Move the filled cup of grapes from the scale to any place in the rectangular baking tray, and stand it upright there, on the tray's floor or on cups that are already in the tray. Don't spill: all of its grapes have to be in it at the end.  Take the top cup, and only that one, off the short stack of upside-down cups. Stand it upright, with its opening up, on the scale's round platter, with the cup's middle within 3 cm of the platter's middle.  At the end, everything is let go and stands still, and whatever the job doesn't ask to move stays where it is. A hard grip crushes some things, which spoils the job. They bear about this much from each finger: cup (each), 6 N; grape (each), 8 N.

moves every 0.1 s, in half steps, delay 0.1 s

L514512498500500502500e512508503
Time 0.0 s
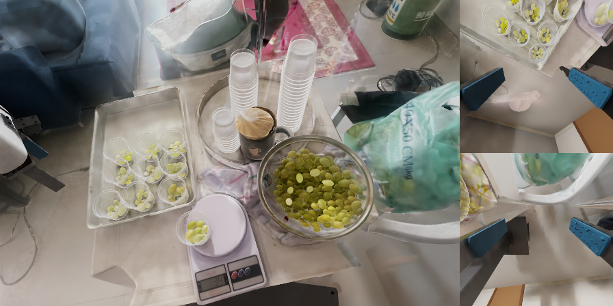C560 R611618278499600500599501490094e635579231 L401598301502600492568493427094e365562271

L553546492499496506500e543532505
L604580478501494510500e583560505
L649598463505494509500e616578497
L681596445510494503500e637582483
L695576430515494494500e641578468
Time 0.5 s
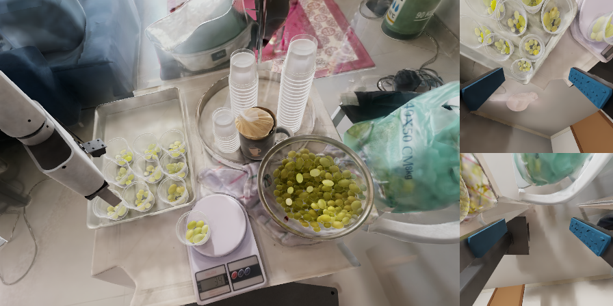C560 R611618278499600500599501489094e635579231 L426615295496600496573500431094e383574271

L688548420515496488500e632562459
L653522428510496485500e604542460
L593508453507498489500e563524473
L534504482e523508487
L504502498
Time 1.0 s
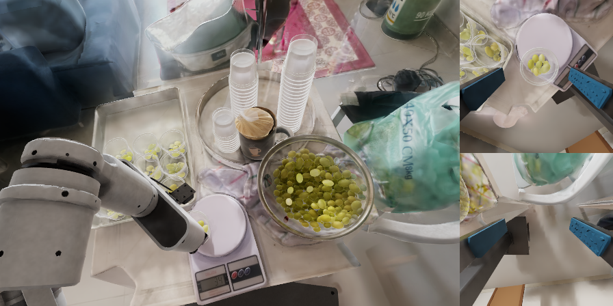C560 R611618278499600500599501489094e635579231 L465624280505600507575501434094e410587263

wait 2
L498504498
L498504498
hold
L502526500e491512493
L506572501e475530479
L504580500e471532475
L498540498e485516488
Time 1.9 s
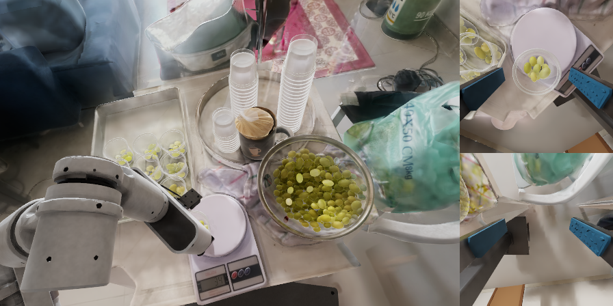C560 R611618278499600500599501489094e635579231 L466633280506600507575500434094e408590261

L498510498
hold
hold
hold
L500500500500500500478
L500500500500500500478
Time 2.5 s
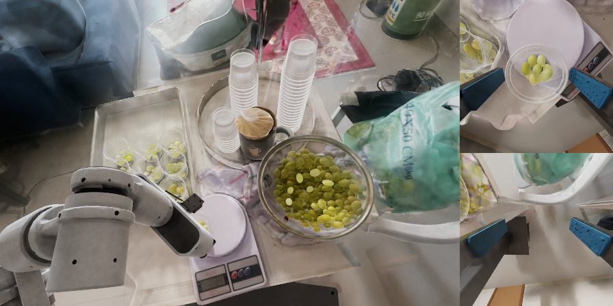C560 R611618278499600500599501489094e635579231 L466636279505600506575500434090e407592259

L500500500500500500487
hold
hold
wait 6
L502484502
L502468502
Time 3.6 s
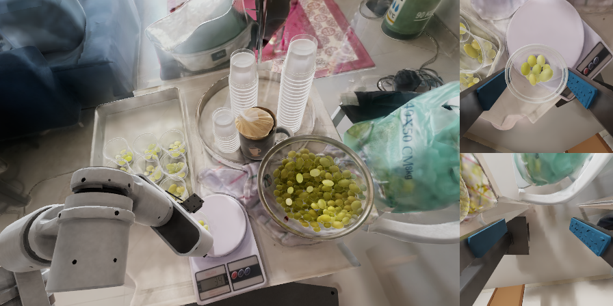C560 R611618278499600500599501489094e635579231 L466636279505600506575501434075e408591260

L514450519498498500500
L528436535496496502500e552452530
L533442541496496502500e550444533
L533452541496496502500
L517474522
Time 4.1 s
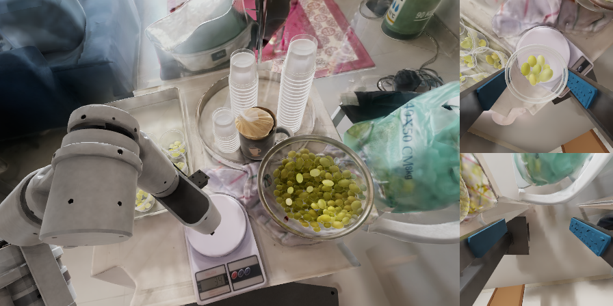C560 R611618278499600500599501490094e635579231 L471623287503600504577500437075e416582266

L505492506
hold
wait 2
L497500510500498498500e496498502
L490500539502492498500e491494507
L479502579504482498500e485486512
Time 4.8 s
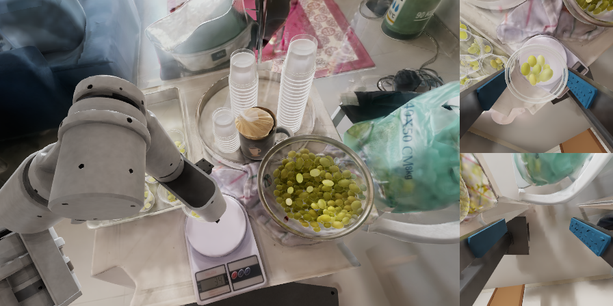C560 R611618278499600500599501490094e635579231 L472620290503600503578499438075e418578268

L462500613506474495500e480480516
L441498637508470495500e472476521
L419498652510468497500e468470524
L395498657510466497500e466468522
L374502647510466497500e466468520
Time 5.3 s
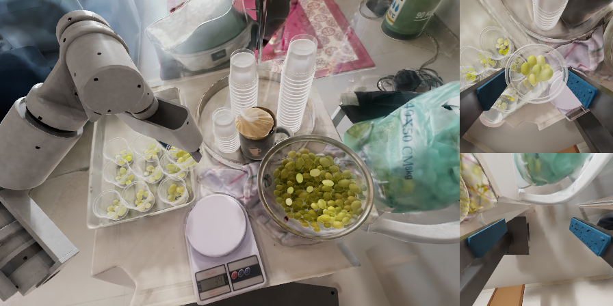C560 R611618278499600500599501490094e635579231 L456621324505599511591499460075e411572273

L364504632510468499500e464466520
L361506610506474499500e468464518
L367508585504478500500e472468515
L382512562504482500500e473474511
L406514541502488500500e477480509
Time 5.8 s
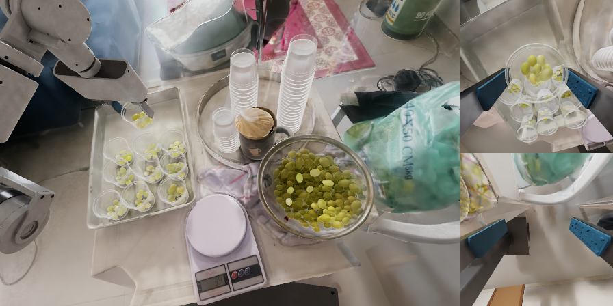C560 R611618278499600500599501490094e635579231 L421623355503598518599500484075e403563277

L432510526502490500500e485484506
L461506512e492492503
L486504504e496496502
hold
hold
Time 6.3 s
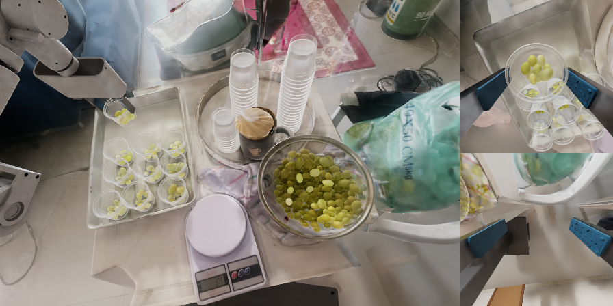C560 R611618278499600500599501490094e635579231 L408625359502598519599500489075e399561278

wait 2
L500526504e500500500
L501588506e502514496
L500630500e505524491
L499610492e505520491
L500544496e502504498
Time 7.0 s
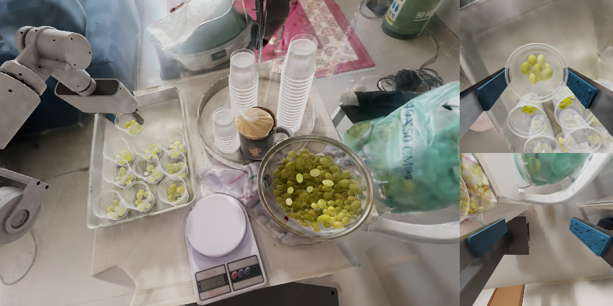C560 R611618278499600500599501490094e635579231 L407644360502598519599500490075e399564277

L502504502
hold
hold
hold
hold
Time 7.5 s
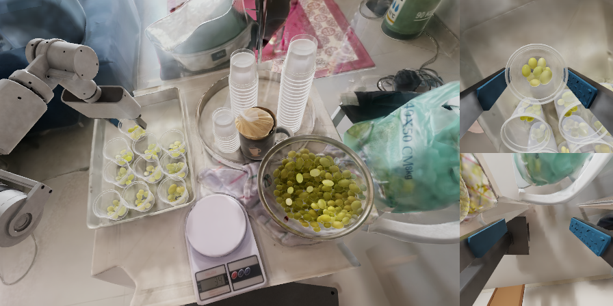C560 R611618278499600500599501490094e635579231 L407647361502598520599501490075e400565277

hold
L500500500500500500512
L500500500500500500512
L500500500500500500505
hold
hold
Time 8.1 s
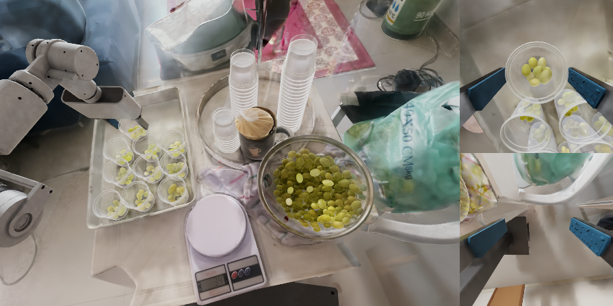C560 R611618278499600500599501490094e635579231 L407647360502598520599501490086e400565277

hold
L500480500
L500460500
L504440500502498496495
L506424499503496492495
L508418497504494485500
L510414497506492481500
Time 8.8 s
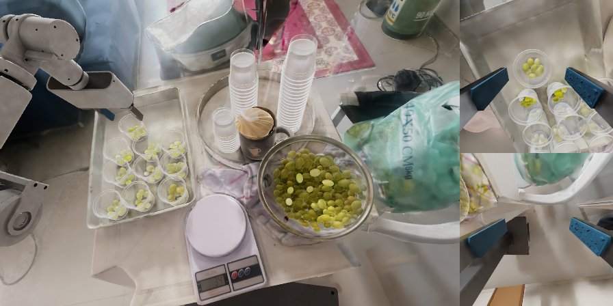C560 R611618278499600500599501490094e635579231 L409632360506598521599496491083e399566276

L508428497506492485500
L508442497507492487500
L504470498503496494500
L500494500
hold
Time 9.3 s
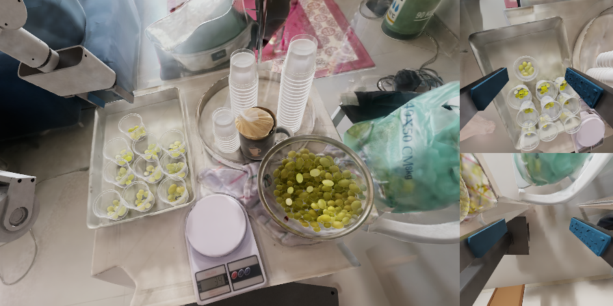C560 R611618278499600500599501490094e635579231 L411617359515595526599485496083e397567276

hold
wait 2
L504502502500500498500e498500500
L515508504501496492500e496504498
L527512507502492486500e491512495
L541518509502488480500e487516493
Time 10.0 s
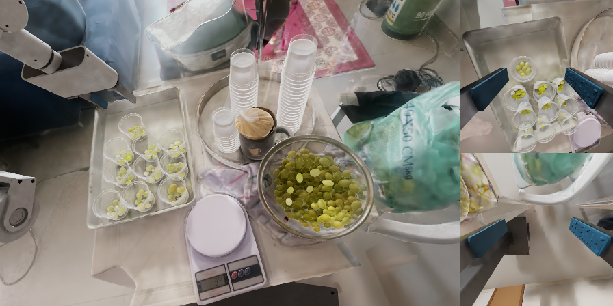C560 R611618278499600500599501490094e635579231 L413619360519595527598481498083e396568275

L553522510501484474500e483518490
L565522507498480468500e479524488
L575522504496478462500e476526485
L584522499491474457500e474530483
L587520490487472453500e471532479
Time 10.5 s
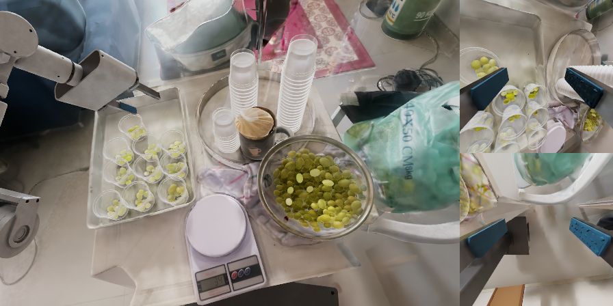C560 R611618278499600500599501490094e635579231 L431624362541586531587453517083e391574272

L589514484482470450500e469534475
L588512476476466444500e469534473
L585508472469466443500e469534471
L579504469463466444500e471530473
L567498466458466444500e471528471
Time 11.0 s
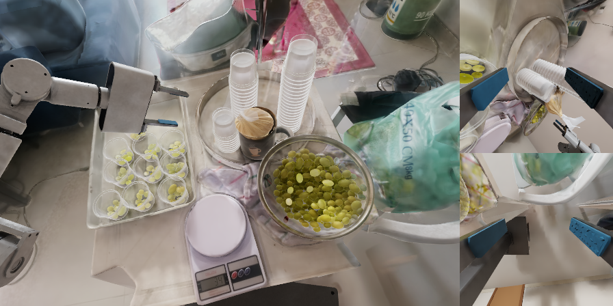C560 R611618278499600500599501490094e635579231 L455627356570564531543427553083e383583265

L558498465454466445500e470528469
L547500469452466447500e470526469
L537502470450466451500e472524469
L525504475451470455500e475520471
L516506478453472459500e477516474
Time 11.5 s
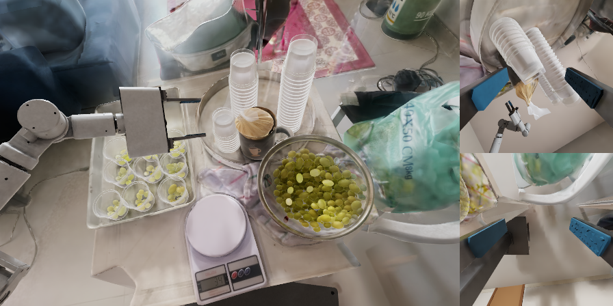C560 R611618278499600500599501490094e635579231 L469626348586539534487453587083e375589257

L508508483454474465500e479514476
L505510487460478470500e484512480
L503510490469482477500e486510483
L501508492478488484500e490506487
L497506494487494491500e493504495
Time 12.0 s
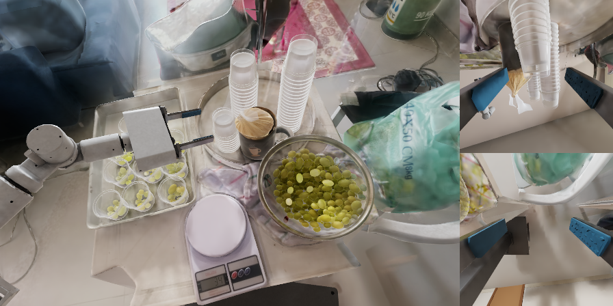C560 R611618278499600500599501490094e635579231 L471628344587527540460494591083e371593252

L498502498496498496500e498502498
hold
hold
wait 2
L509500505502500496500
L517502508501500494500
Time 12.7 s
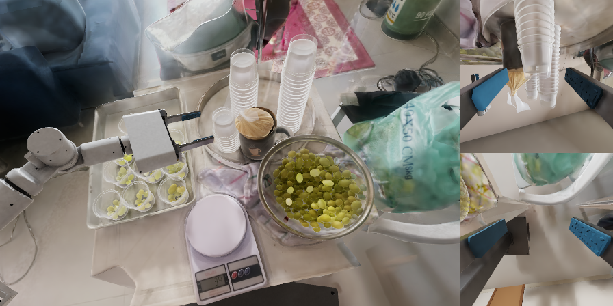C560 R611618278499600500599501490094e635579231 L470628344588526541458499591083e371593251

L523500507501500492500
L521500508503500494500
L519498508503498494500
L513498507
L513500507500500496500
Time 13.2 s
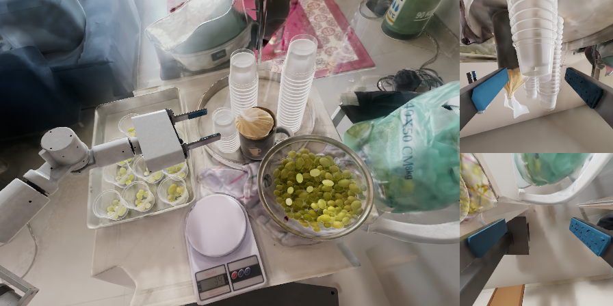C560 R611618278499600500599501490094e635579231 L475629346589520542457499590083e378596251

L513502507501500494500
L513500505501500494500
L511500505502500496500
L511500505
L508500503502500498500
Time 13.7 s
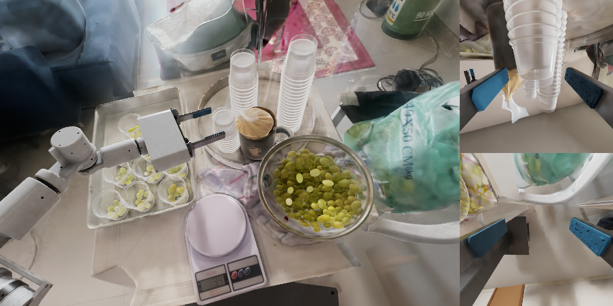C560 R611618278499600500599501490094e635579231 L478630348589516542457500590083e384596252

L506500503502500496500
L506502503
L506502503502500496500
L506502503
L506500503
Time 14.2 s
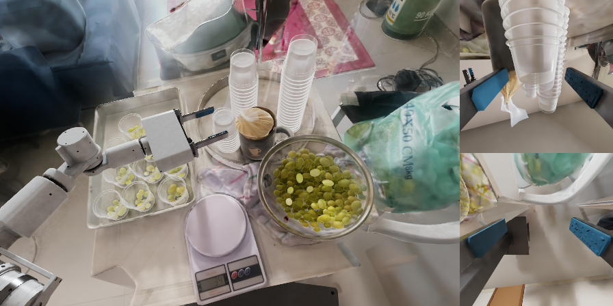C560 R611618278499600500599501490094e635579231 L480631348590513542457500590083e388596254

L504502502502500498500
L504502502
L504500502
L504500502500500498500
L504504502
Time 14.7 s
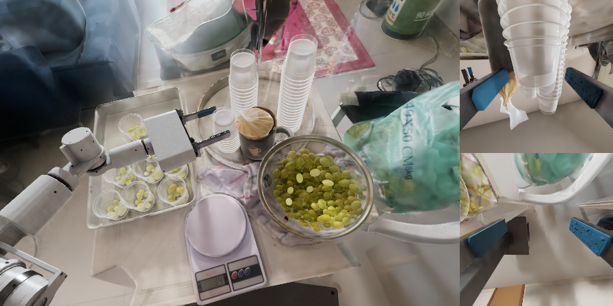C560 R611618278499600500599501490094e635579231 L481631349590511542457500590083e391595255

L504502502502500498500
L502500502
L504502502
L504502502502500498500
L504502502
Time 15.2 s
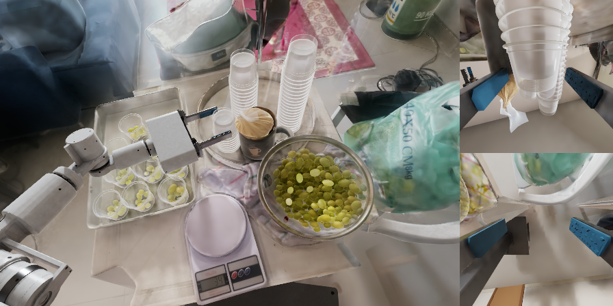C560 R611618278499600500599501490094e635579231 L482632349590510543457500590083e393594256

L504502504500500496500
hold
L502496502
hold
hold
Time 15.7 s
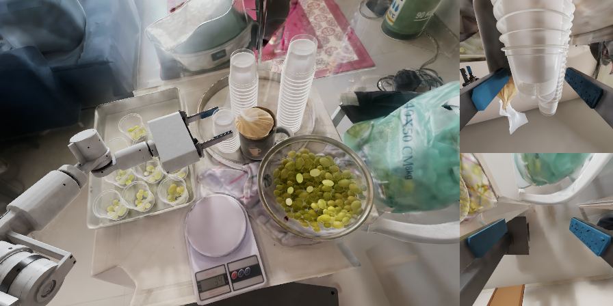C560 R611618278499600500599501490094e635579231 L482632350590508542457500590083e396592258

hold
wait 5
L504500500
L504500500
L504500502
hold
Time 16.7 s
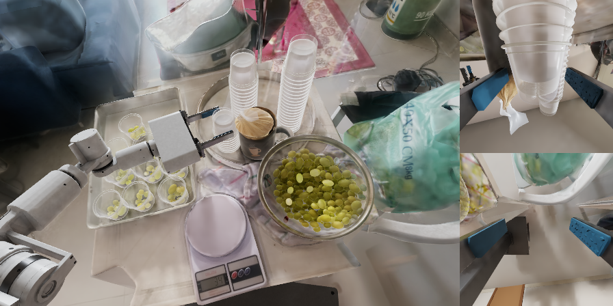C560 R611618278499600500599501490094e635579231 L483632350590508542457500590083e396592258

L502500500500500500482
L500500500500500500482
L500500500500500500491
hold
hold
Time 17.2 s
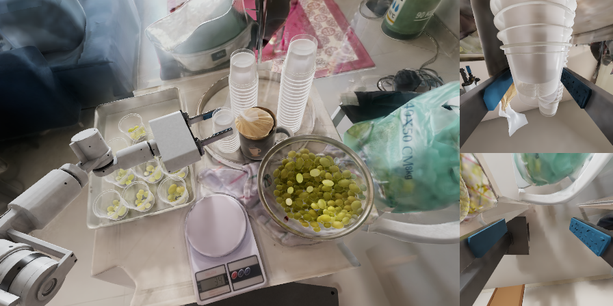C560 R611618278499600500599501490094e635579231 L483632350590508543457500590067e396591259

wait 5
L500496500
L500492500
L498480500
L498472500
L496468498
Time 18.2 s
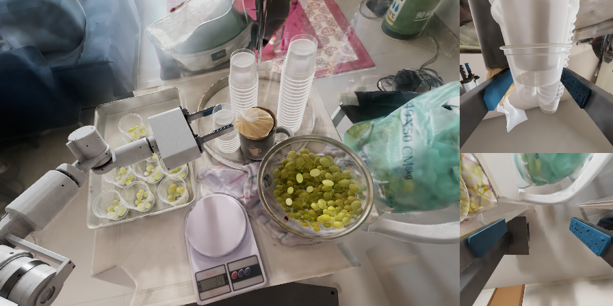C560 R611618278499600500599501490094e635579231 L484627350590507542457500591067e394593257

L494464499
L488460501
L482456504
L477444495
L472434487
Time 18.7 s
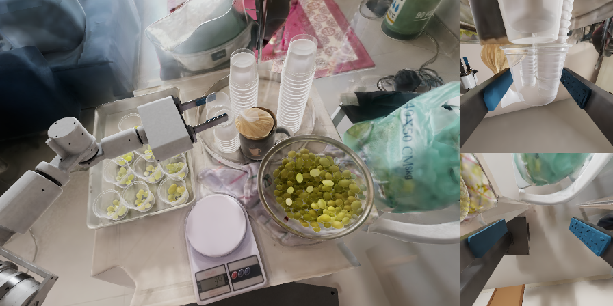C560 R611618278499600500599501490094e635579231 L481615350590507542457501591067e385595254

L473426475
L476418466
L481432470
L483446476
L490472487545504521500
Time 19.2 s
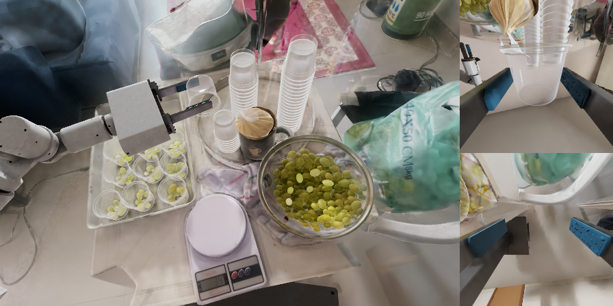C560 R611618278499600500599501490094e635579231 L475596343590507542458501591067e367592251

L496496498587508542500
L498502500594508546500
L500500498593508544500
L502500500593508544500
L502502500593508544500
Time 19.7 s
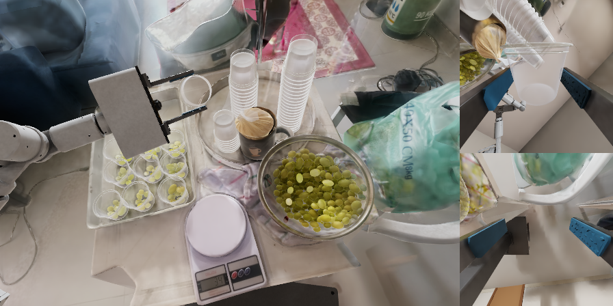C560 R611618278499600500599501490094e635579231 L474594342590508543479422559067e368594249

L500500500593508544500
L500500500593508544500
L500500500593508544500
L500500498592508544500
L500500498549504525500
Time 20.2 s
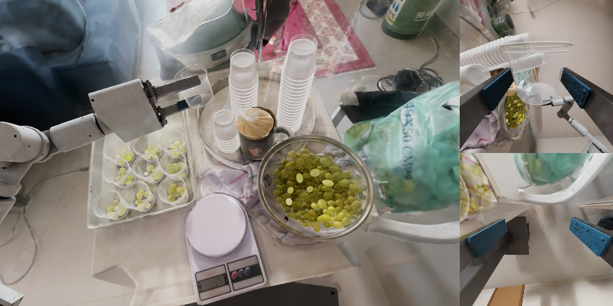C560 R611618278499600500599501490094e635579231 L474594342590508542522407471067e372597247

L500500500508500503500
hold
hold
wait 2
L500508498502500502500e498500498
L501526494509498509500e493506489
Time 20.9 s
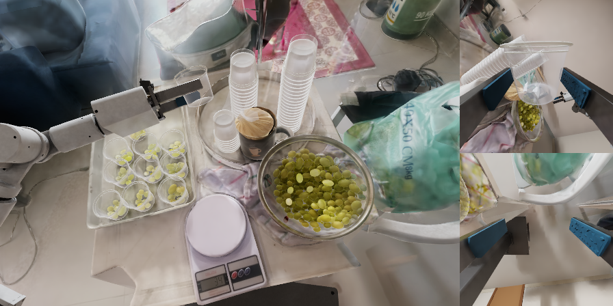C560 R611618278499600500599501490094e635579231 L474594342590507543527413458067e373598246

L502550486520494516500e485512476
L501570472529494521500e478518462
L501582458533494524500e473520453
L505584441539494526500e470520445
L507582423543496527500e467520437
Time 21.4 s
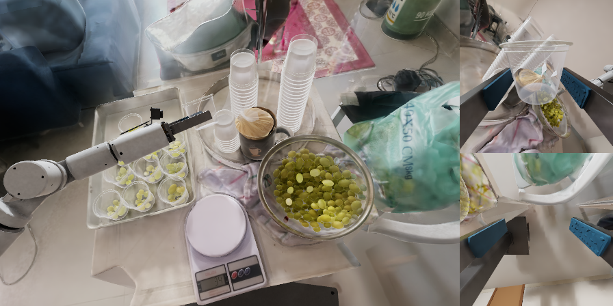C560 R611618278499600500599501490094e635579231 L475610335586511550543433440067e368602237

L508574409545498527500e466516433
L510562394545498525500e466514431
L507546386543498521500e466508431
L507530384540498518500e469504435
L502518389534496512500e473502439
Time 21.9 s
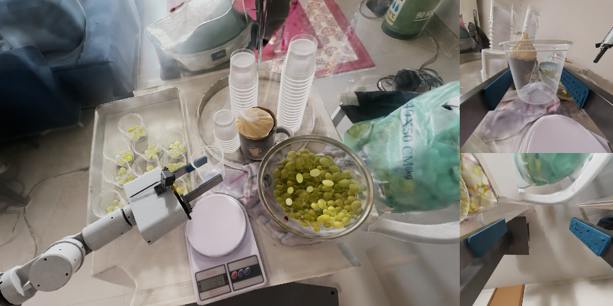C560 R611618278499600500599501490094e635579231 L477625308582508556556476421067e359605220

L499504401529496511500e476500444
L497496418523496507500e481498456
L495496440515498504500e484496468
L496498464508498503500e492498481
L498500486e497500492
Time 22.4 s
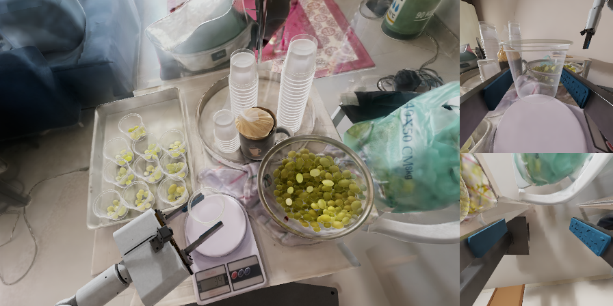C560 R611618278499600500599501490094e635579231 L477625287580501560560499420067e354605208

hold
hold
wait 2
L500510502e501500506
L499538506498498502500e506502515
L498562504e513504523
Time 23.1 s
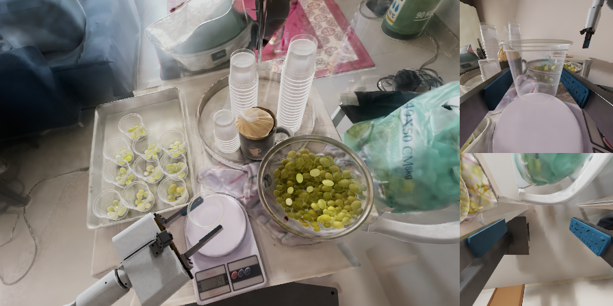C560 R611618278499600500599501490094e635579231 L477628286580501561561500420067e354605208

L500562500e515506526
L502550496504502500500e515504526
L502530496e512502519
L502508498e505502508
hold
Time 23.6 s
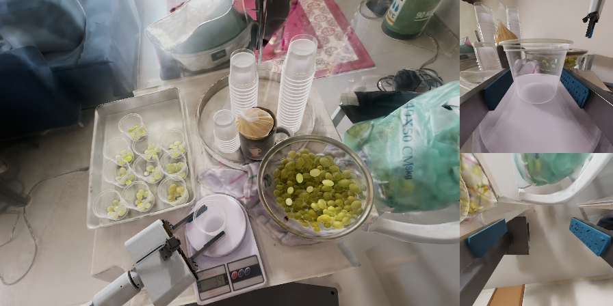C560 R611618278499600500599501490094e635579231 L476641285580501560560501420067e357606214

hold
hold
hold
L500500500500500500528
L500500500500500500528
L500500500500500500518
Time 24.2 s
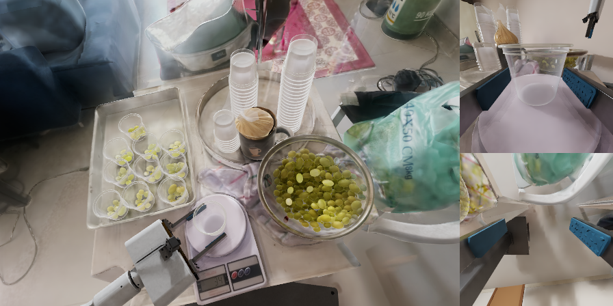C560 R611618278499600500599501490094e635579231 L476641285580501560560501420083e357606214

L500500500500500500505
hold
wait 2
L489482491
L476464483502500498500
L463450474
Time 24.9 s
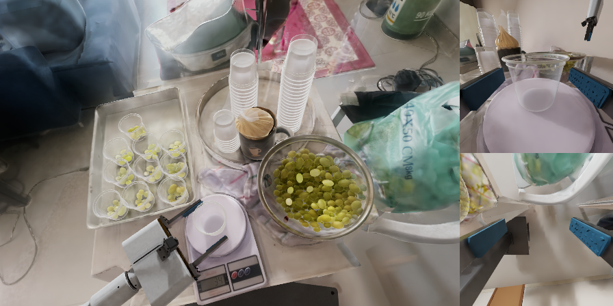C560 R611618278499600500599501490094e635579231 L475637285580500560560500420094e355605212

L458440466502502498500e453478437
L462448470e462480434
L467460478
L482480486
L496496498
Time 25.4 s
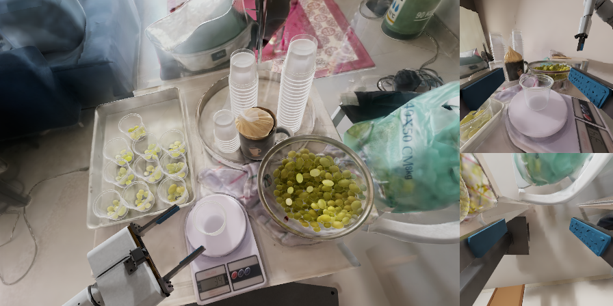C560 R611618278499600500599501490094e635579231 L466623278580498560560500420094e345600202

hold
hold
hold
hold
hold
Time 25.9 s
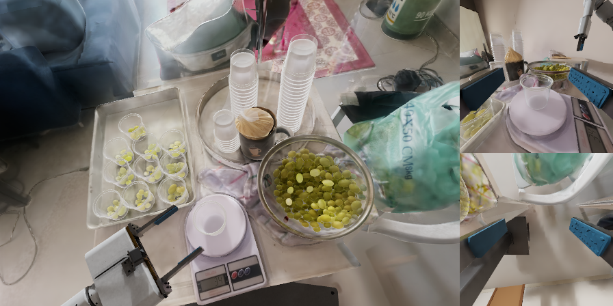C560 R611618278499600500599501490094e635579231 L466623278580498560560500420094e344599201

hold
hold
hold
hold
hold
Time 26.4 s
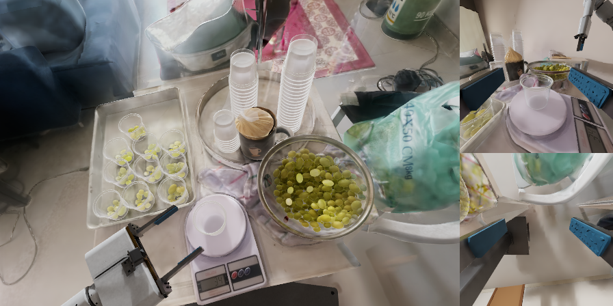C560 R611618278499600500599501490094e635579231 L466623278580498560560500420094e344599201

hold
hold
hold
hold
hold
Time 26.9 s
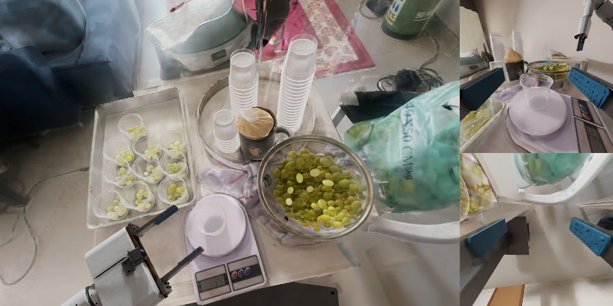C560 R611618278499600500599501490094e635579231 L466623278580498560560500420094e344599201

done
